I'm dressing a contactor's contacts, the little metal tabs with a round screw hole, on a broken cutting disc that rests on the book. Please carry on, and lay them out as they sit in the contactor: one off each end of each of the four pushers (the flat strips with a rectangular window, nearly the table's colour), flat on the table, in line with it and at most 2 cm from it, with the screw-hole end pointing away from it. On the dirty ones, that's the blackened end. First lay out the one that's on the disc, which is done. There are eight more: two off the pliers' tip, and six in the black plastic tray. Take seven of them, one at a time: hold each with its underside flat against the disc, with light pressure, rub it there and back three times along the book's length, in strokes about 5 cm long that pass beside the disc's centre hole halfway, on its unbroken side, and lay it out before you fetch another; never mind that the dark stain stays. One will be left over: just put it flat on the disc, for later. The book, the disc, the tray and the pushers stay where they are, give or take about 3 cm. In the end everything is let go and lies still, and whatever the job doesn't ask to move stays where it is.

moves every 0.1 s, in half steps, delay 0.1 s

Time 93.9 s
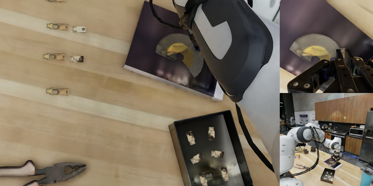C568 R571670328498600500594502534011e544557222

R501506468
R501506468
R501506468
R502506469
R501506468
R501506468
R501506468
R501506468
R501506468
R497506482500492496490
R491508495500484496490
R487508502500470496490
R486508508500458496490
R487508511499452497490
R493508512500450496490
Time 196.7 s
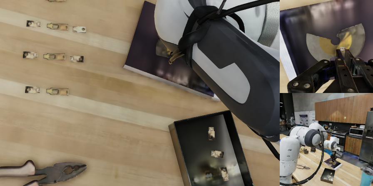C568 R561670330502600501410502543011e559556219

R469508498497406505490
R466508498498388503490
R464508497496376502490
R467508497496396502490
R463508496496386502490
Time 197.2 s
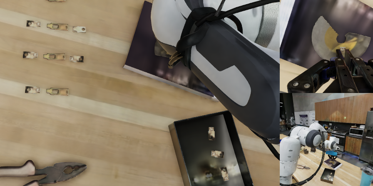C568 R558670330502600501403502478011e560556219

R464508495496374502490
R466508494496396502490
R474508494496436502490
R478508494496470502490
R481508493496488502490
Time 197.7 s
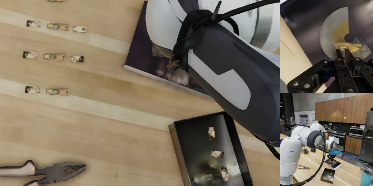C568 R556670330502600502433502426011e561556219

R481508493496494502490
R481508493496496502490
R481508493496496502490
R481508493495496504490
R482508492495496504490
R499508495497504505490
R514506497497514505490
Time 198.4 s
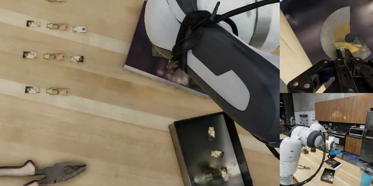C568 R555670330502600502435503424011e562556219

R521506496497524505490
R526506495497532505490
R518506492497576505490
R511506490497614505490
R500506488497600505490
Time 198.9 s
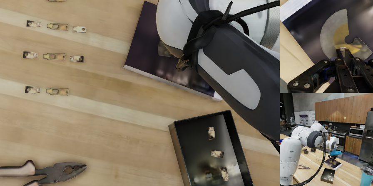C568 R561670330502600502415503447011e562556219

R495506488497616505490
R494506487499628506490
R491506488499606506490
R490506485499618506490
R490506485499628506490
